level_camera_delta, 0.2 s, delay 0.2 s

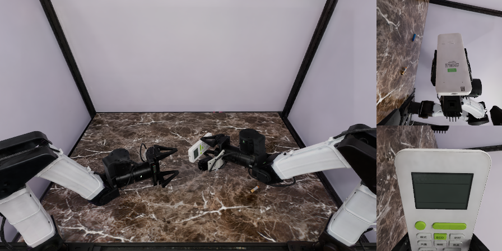R 59 512 486, -79 23 57, -12 -97 22, 55. L -50 518 414, 91 7 40, -2 -98 21, 95. Camera 678, 0 65 76, 100 0 0

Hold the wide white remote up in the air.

R499491494504498504487 L507484501504502496500
